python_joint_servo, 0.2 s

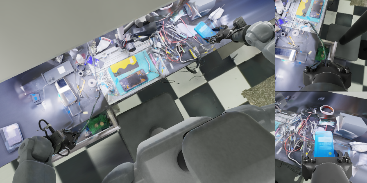R joints -20 -17 -34 107 80 -32 -18, 423 -472 117, 50 19 -85, 36 -93 0, 69. L joints 55 56 5 -126 -61 -2 46, 242 365 206, 4 -27 -96, -97 -25 3, 6. Camera 186 84 1144, 12 -6 -99, -44 -90 0
right.servo_j([-0.345, -0.304, -0.594, 1.876, 1.400, -0.552, -0.317])
right.gripper.move(0.069)
left.servo_j([0.959, 0.969, 0.090, -2.191, -1.065, -0.040, 0.807])
left.gripper.move(0.006)

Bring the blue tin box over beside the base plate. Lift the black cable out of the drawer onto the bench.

right.servo_j([-0.347, -0.306, -0.588, 1.874, 1.392, -0.552, -0.330])
right.gripper.move(0.045)
left.servo_j([0.949, 0.978, 0.081, -2.184, -1.075, -0.040, 0.823])
left.gripper.move(0.000)
